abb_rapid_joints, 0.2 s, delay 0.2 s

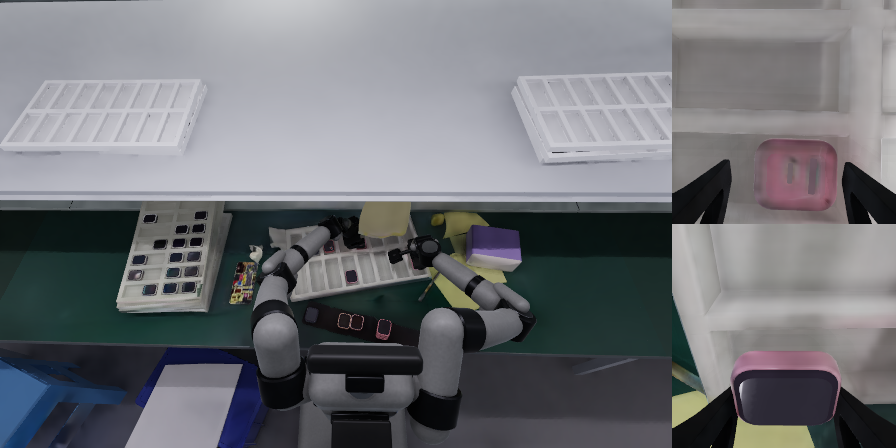R joints -32 51 -50 -106 -40 30 -77, 447 -234 56, 1 -14 -99, 98 18 -1, 49. L joints -44 8 -53 -57 4 26 -48, 546 -26 44, 10 -48 -87, -98 -19 0, 59. Camera -109 26 1220, 52 3 -85, 2 -100 -3
T_ROB_R: MoveAbsJ [-31.7,51.0,-49.8,-105.6,-39.8,29.8,-77.5], vmax, fine, tool0;
T_ROB_R: g_MoveTo 49.1;
T_ROB_L: MoveAbsJ [-44.1,8.2,-53.0,-56.8,4.0,26.3,-47.7], vmax, fine, tool0;
T_ROB_L: g_MoveTo 58.8;

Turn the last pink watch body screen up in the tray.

T_ROB_R: MoveAbsJ [-31.1,50.4,-49.5,-104.5,-40.1,29.1,-76.5], vmax, fine, tool0;
T_ROB_R: g_MoveTo 7.2;
T_ROB_L: MoveAbsJ [-44.0,8.2,-53.0,-56.8,4.0,26.3,-47.8], vmax, fine, tool0;
T_ROB_L: g_MoveTo 60.0;
